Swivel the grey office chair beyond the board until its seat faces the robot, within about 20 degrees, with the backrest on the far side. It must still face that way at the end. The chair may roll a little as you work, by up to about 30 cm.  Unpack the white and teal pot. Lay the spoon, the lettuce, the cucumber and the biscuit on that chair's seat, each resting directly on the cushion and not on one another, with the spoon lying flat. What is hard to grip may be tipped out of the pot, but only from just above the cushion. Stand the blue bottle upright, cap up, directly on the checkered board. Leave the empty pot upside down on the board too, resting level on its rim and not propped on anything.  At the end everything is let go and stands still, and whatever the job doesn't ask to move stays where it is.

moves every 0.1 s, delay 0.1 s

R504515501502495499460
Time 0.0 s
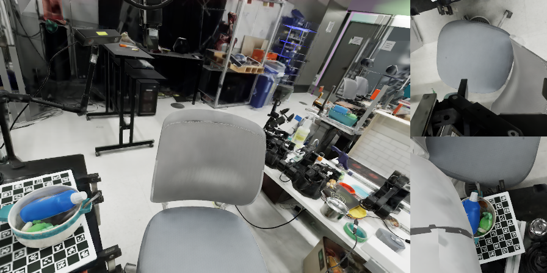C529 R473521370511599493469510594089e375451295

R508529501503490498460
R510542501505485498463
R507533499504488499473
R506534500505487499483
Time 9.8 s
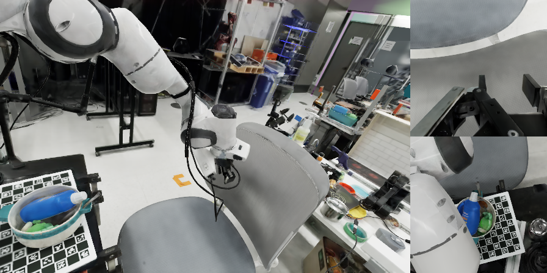C529 R548632405523594525460485590049e439514350

R399469427495505544500e503424448
R388459423493505544500e496424445
R413463446495503531500e493441459
R410456443493503530500e489444458
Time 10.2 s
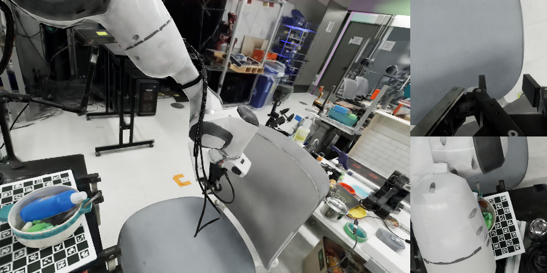C529 R524628383482597519473476593049e443497337

R402451437490502532500e484446457
R390443425486502535500e480444453
R419452442490501525500e483456462
R422447440489501523500e479457462
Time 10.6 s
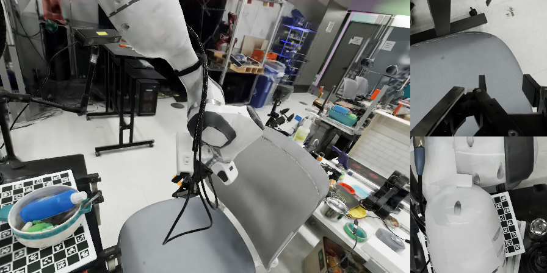C529 R495615362449586509483480596049e440483325

R419443438486500523500e475459464
R415439432483500524500e472460464
R420439434483500521500e470462466
R432444441485500517500e471466470
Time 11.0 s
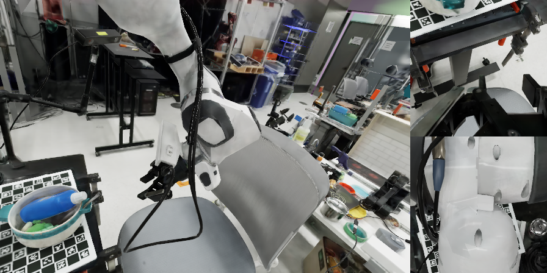C529 R474601344430571497486490598049e435474316

R445453453487500513500e474472476
R461465467490500509500e479480483
R475477481494500505500e485486489
R486485490496500502500
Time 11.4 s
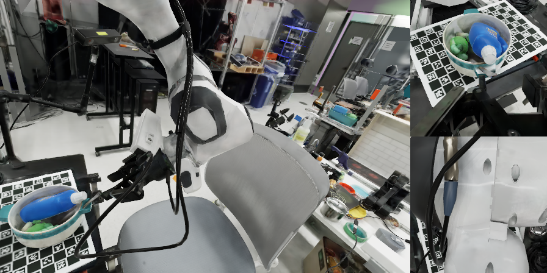C529 R462592333423563491486497599049e431469311

R491489494497499501500
R494490495
R495490496
R496489496
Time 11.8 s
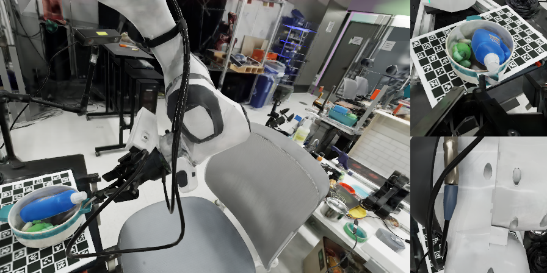C529 R460591332422562490486498599049e429468310

R496490496
R497493497
R498496498
hold
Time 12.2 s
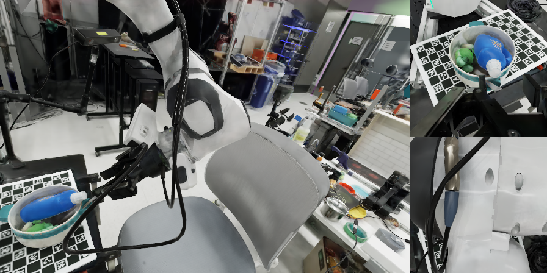C529 R459589331422562489486500599049e428467310

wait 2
R501502501
R501502501
R502502501
R502502501
R502502501
R502502501
R502502501
R497506499499500507500
R493510498498499514500
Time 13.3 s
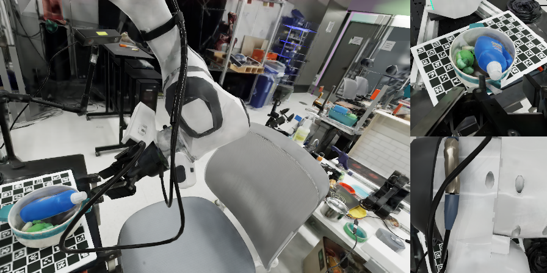C529 R459588331422561489486500599049e429467310

R490513497497498519500
R491517497497497522500
R491518498498498519500
R493516498499498515500
